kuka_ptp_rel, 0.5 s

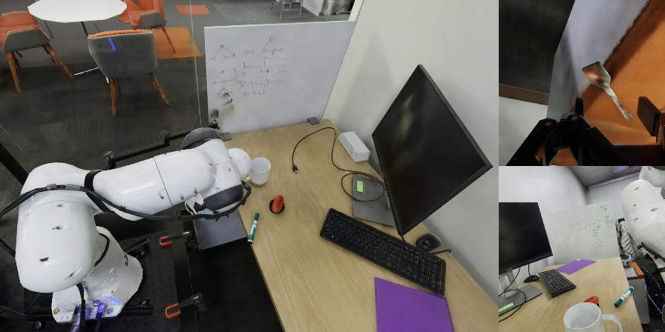R joints 9 86 31 -97 -147 140 126, 393 406 -175, 47 21 -86, -40 91 0, 60. Camera 230 -324 892, 27 62 -74, 95 -31 8

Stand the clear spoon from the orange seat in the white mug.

PTP_REL {A1 3.86, A2 0.54, A3 -2.92, A4 3.69, A5 0.40, A6 2.68, A7 3.02}
GRIP(59.1)
